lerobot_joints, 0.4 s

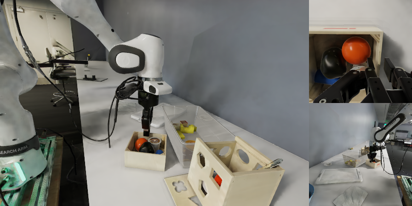R joints -16 -6 -1 -144 0 138 15, 431 -137 68, -1 0 -100, 52 85 0, 23. Camera 207 -627 374, 43 84 -33, 90 -44 5
{"j1.pos": -16.2, "j2.pos": -6.0, "j3.pos": -1.4, "j4.pos": -144.2, "j5.pos": 0.0, "j6.pos": 138.5, "j7.pos": 14.8, "grip.pos": 26}

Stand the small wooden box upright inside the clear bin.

{"j1.pos": -16.2, "j2.pos": -4.3, "j3.pos": -1.4, "j4.pos": -143.4, "j5.pos": 0.1, "j6.pos": 139.4, "j7.pos": 15.1, "grip.pos": 0}
